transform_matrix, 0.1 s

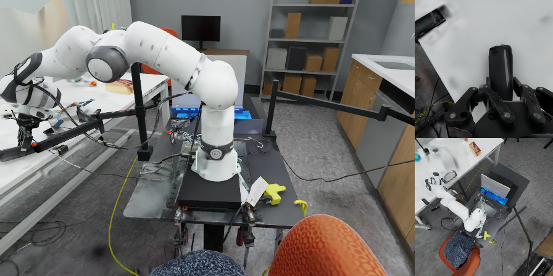R 813 -77 25, 33 33 -88, 70 -72 -1, 48. Camera 2 737 563, 4 -87 -48, -100 -5 1
matrix: 0.636 0.696 0.334 0.813 0.611 -0.718 0.334 -0.077 0.472 -0.009 -0.882 0.025; gripper: 0.048

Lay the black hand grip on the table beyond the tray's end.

matrix: 0.607 0.708 0.361 0.823 0.632 -0.706 0.320 -0.084 0.481 0.035 -0.876 0.025; gripper: 0.008
